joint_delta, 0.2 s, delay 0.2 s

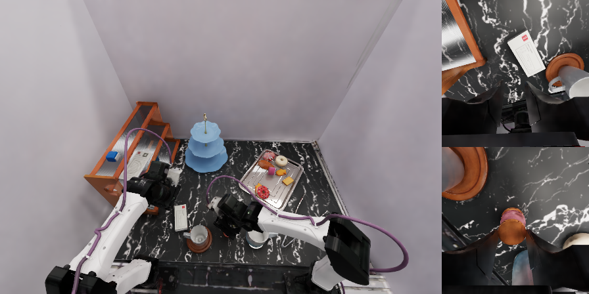R joints 60 97 62 -29 -2 0, 179 11 57, 20 39 -90, 87 -49 -2, 41. L joints -9 68 60 -59 2 7, 231 266 151, 38 -9 -92, -28 -96 -2, 33. Camera -77 50 847, 68 1 -74, 4 -100 2

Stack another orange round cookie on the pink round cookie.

R501505486534506501459 L506493499508517513501
